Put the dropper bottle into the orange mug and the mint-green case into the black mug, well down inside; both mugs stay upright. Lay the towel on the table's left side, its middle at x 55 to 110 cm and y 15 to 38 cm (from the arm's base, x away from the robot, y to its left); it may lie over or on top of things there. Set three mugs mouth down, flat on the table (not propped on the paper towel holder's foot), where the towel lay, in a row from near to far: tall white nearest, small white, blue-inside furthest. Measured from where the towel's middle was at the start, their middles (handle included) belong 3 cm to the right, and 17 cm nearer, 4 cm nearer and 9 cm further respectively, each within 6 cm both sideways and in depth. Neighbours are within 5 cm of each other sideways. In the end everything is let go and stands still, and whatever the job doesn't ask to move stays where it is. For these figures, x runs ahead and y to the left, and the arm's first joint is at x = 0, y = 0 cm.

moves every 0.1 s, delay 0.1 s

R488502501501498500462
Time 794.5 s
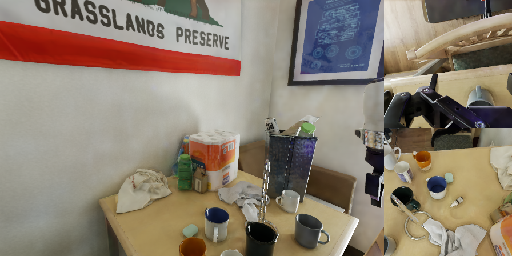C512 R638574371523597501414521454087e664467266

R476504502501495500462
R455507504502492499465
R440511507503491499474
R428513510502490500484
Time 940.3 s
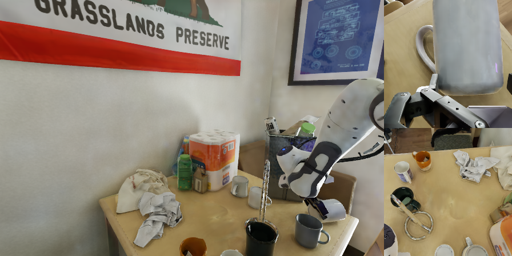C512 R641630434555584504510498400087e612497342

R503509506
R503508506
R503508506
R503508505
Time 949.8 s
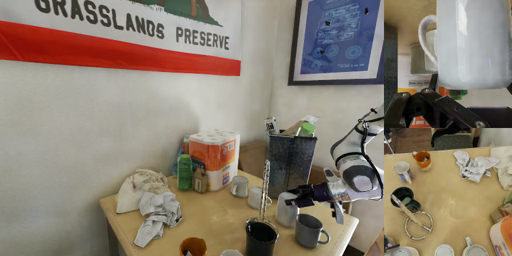C512 R602612437427548548446500416087e648483342

R502509498
R502507497e495502502
R502503498
hold
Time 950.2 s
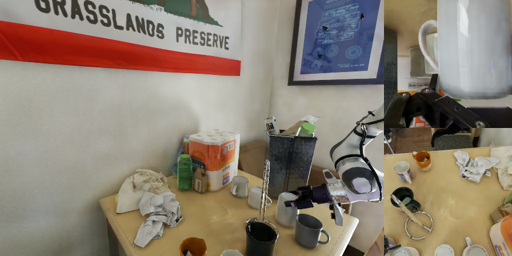C512 R602615437426548547446500416087e648484343

hold
R498498499
R498498499
R499498499
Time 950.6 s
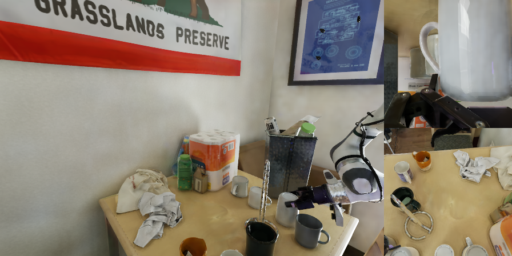C512 R602615437426549547446500416087e647485344

R500498499
R501497499
R501497499
R501497499
R500497499
R500498499
R500498499
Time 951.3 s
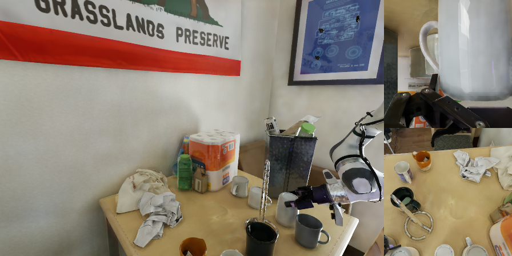C512 R602615437426549547446500416087e646485343

R500499498
R500500498
R500501497
R500501497
R500501498
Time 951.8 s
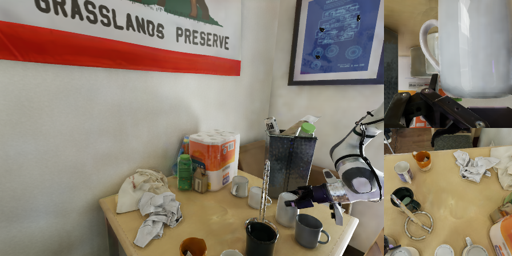C512 R602614437426548547446500416087e646484343

hold
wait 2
R504491498
R507483496
R513469492
